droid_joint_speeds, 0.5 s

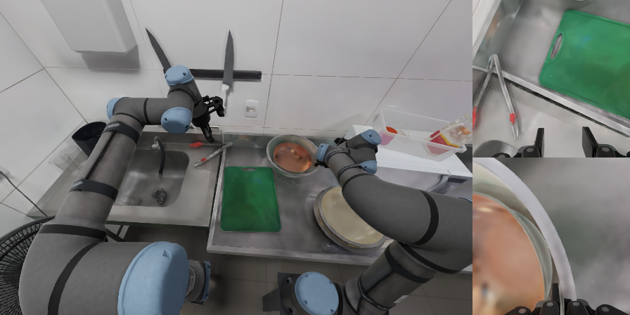R joints -102 -108 -101 -52 115 19, 591 -432 158, 22 38 -90, -45 -78 -44, 6. L joints -86 -83 -90 -84 80 68, 504 130 408, 23 -16 -96, -90 -42 -14, 40. Camera -65 -21 938, 65 4 -76, 7 -100 0

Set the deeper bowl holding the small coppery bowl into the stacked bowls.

[-0.04, 0.12, -0.06, -0.08, 0.01, -0.05, 1.00, 0.00, 0.00, 0.00, 0.00, 0.00, 0.00, 0.54]
